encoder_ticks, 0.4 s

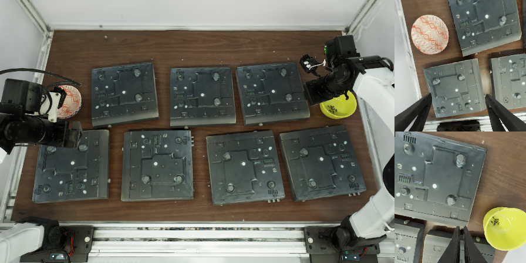R joints 7 109 85 -52 -5 -12, 411 -334 102, 25 10 -96, 34 -94 -1, 4. L joints -8 72 62 -61 0 0, 265 362 162, 32 -4 -95, -13 -99 0, 88. Camera -1 6 861, 36 0 -93, 0 -100 0
2130,3284,3020,1460,1992,1912,4,1954,2863,2748,1356,2046,2049,88

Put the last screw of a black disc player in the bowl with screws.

2014,3268,3028,1436,1968,1831,0,1954,2863,2748,1356,2046,2049,88
